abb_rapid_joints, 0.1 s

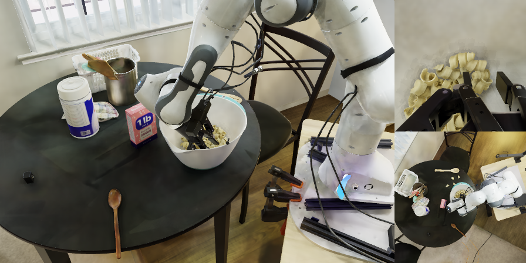R joints 10 36 -7 -116 -9 114 22, 413 -27 48, -60 -24 -76, 8 93 -36, 36. Camera 185 801 839, 25 -72 -64, -95 -32 0
MoveAbsJ [9.9,36.1,-7.2,-115.6,-8.8,114.0,22.2], vmax, fine, tool0;
g_MoveTo 35.8;

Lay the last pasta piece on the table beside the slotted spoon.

MoveAbsJ [9.6,37.2,-7.3,-116.7,-8.6,117.2,22.3], vmax, fine, tool0;
g_MoveTo 36.0;
